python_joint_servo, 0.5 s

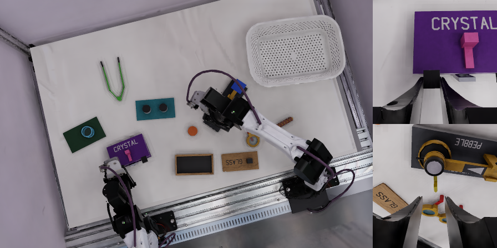R joints 39 115 97 -62 -2 -10, 303 -57 96, 11 13 -99, 76 -65 0, 25. L joints 12 42 16 -16 4 5, 226 347 57, 75 9 -65, 12 -99 0, 20. Camera 219 108 1322, 8 -2 -100, -26 -97 0
right.servo_j([0.685, 2.006, 1.691, -1.077, -0.043, -0.177])
right.gripper.move(0.025)
left.servo_j([0.214, 0.724, 0.280, -0.272, 0.062, 0.086])
left.gripper.move(0.020)

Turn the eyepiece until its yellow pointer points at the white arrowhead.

right.gripper.move(0.024)
left.servo_j([0.171, 1.076, 0.684, -0.571, 0.012, 0.070])
left.gripper.move(0.016)
